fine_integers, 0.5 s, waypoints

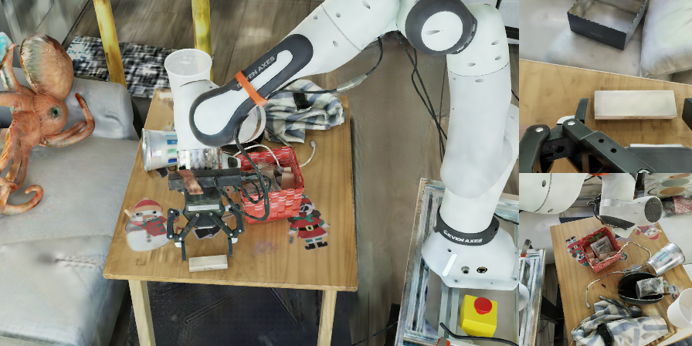R 491 307 17, -25 63 -74, 93 37 0, 87. Camera 173 1081 1066, 19 -69 -70, -96 -26 0
49069,30677,1723,-13910,-20474,-5433,8730

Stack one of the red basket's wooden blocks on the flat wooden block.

46998,25469,10269,-14687,-22161,-4283,8759
